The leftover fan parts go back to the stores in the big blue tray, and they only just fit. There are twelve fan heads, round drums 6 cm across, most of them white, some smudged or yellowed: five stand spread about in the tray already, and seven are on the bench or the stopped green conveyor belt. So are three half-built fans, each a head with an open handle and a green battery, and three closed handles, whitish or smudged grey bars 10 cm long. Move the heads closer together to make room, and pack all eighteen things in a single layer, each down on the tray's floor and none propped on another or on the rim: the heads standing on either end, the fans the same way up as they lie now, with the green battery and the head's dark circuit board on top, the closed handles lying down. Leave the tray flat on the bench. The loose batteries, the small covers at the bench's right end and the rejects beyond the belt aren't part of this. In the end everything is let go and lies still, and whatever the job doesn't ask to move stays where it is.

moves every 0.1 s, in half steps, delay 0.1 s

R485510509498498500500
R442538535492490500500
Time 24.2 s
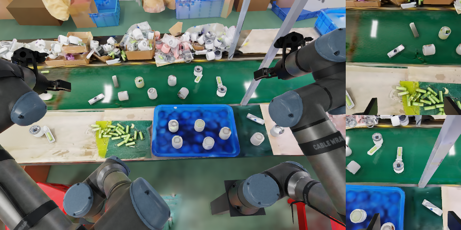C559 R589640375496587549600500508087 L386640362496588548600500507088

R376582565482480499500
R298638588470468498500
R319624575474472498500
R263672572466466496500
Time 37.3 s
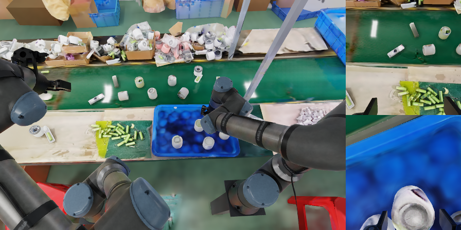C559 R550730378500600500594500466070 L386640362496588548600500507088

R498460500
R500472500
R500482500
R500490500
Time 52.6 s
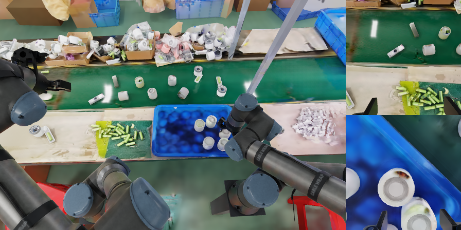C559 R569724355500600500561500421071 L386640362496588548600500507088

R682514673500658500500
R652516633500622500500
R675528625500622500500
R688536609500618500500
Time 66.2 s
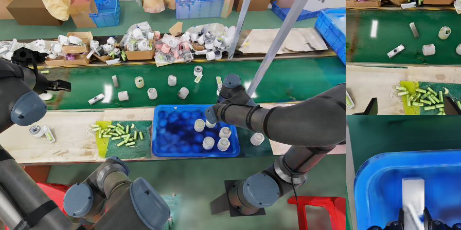C559 R564741391500600501498501400027 L386640362496588548600500507088

hold
hold
hold
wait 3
R500498500500500500517
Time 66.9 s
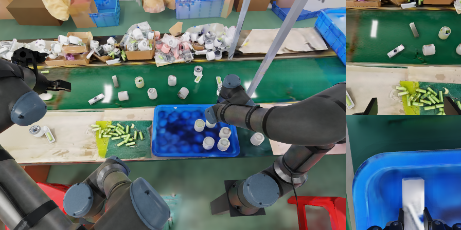C559 R564741391500600501498501400027 L386640362496588548600500507088

R500498500500500500517
R500486500500500500517
R500474500500500500517
R500462500500500500516
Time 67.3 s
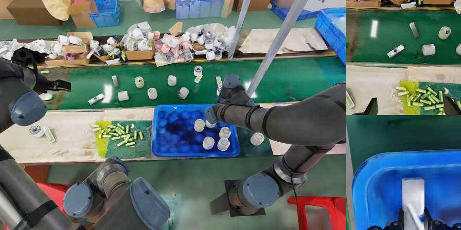C559 R564741391500600500497500400043 L386640362496588548600500507088

R500454502
R500460502
R500458502
R500456502
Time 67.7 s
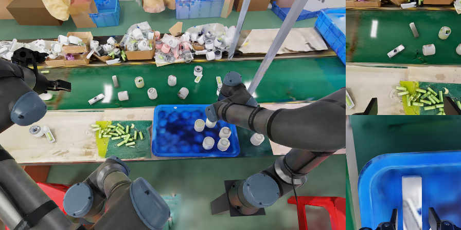C559 R564736391500600500497500400044 L386640362496588548600500507088

R500454500
R500450500
R500458500
R500468502
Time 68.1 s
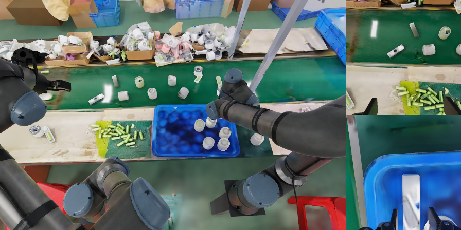C559 R564731391500600500497500400044 L386640362496588548600500507088

R500480502
R500488502
R500494502
R500496502
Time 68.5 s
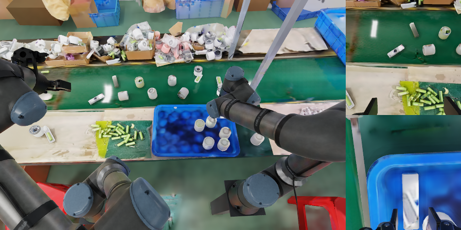C559 R564728391500600500497500400044 L386640362496588548600500507088

hold
hold
hold
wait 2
R500500500500500500527
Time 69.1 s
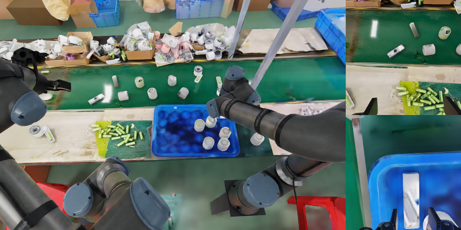C559 R564728391500600500497500400044 L386640362496588548600500507088

R500500500500500500527
R500500500500500500527
R500500500500500500527
R500500500500500500519
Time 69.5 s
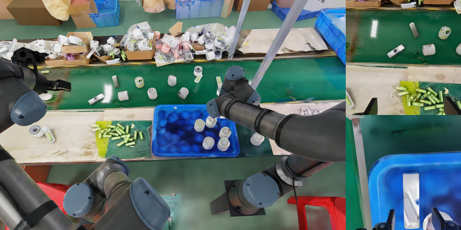C559 R564728391500600500498500400067 L386640362496588548600500507088

hold
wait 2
R496502506500494498500
R480506527505482488500
R457510556512462475500
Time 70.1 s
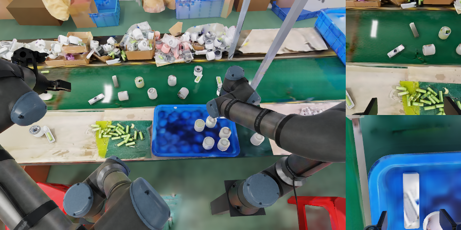C559 R564728392501600501499501400071 L386640362496588548600500507088

R425512588520440459500
R387512617529418446500
R344506637536402434500
R303496643540392426500
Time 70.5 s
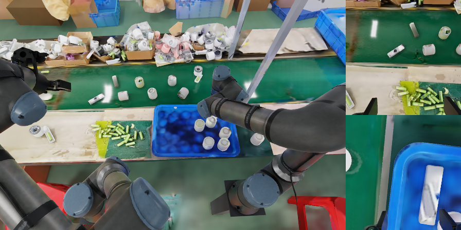C559 R554729403516598512525507404071 L386640362496588548600500507088

R268486634543388422500
R310484599534414440500
R299478580536418440500
R300474558533426446500
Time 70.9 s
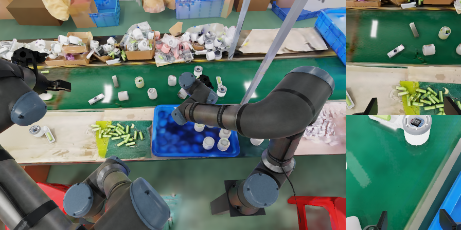C559 R530728418533587538565508424071 L386640362496588548600500507088

R307472545533434450500
R338474528526446460500
R385482515520464471500
R429488508511478483500
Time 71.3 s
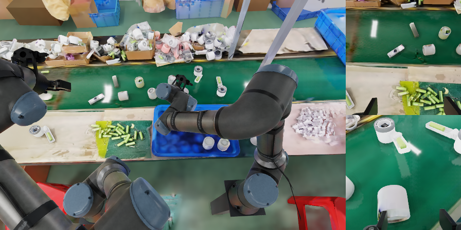C559 R509725423536574557583502444071 L386640362496588548600500507088

R462494504507488490500
R482498501502494496500
R490500499
R496500500
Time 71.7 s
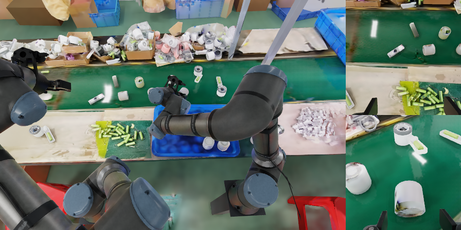C559 R505724424536571560586500448071 L386640362496588548600500507088

hold
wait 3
R505520512
R520562539
R536604562
